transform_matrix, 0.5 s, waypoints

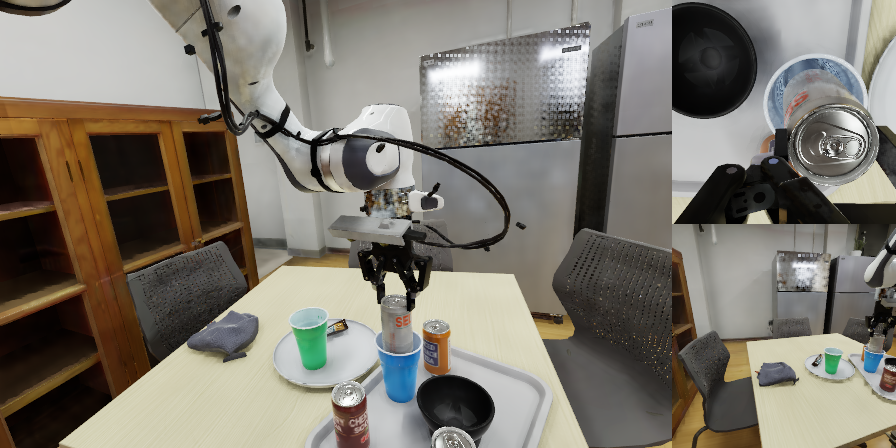R 547 -249 204, -2 -1 -100, 35 94 -1, 57. Camera -12 -339 501, 92 32 -24, 30 -95 -10
matrix: -0.938 0.347 -0.018 0.547 0.347 0.938 -0.005 -0.249 0.015 -0.011 -1.000 0.204; gripper: 0.057

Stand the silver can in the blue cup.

matrix: -0.939 0.345 0.000 0.555 0.345 0.939 0.001 -0.249 0.000 0.001 -1.000 0.142; gripper: 0.017
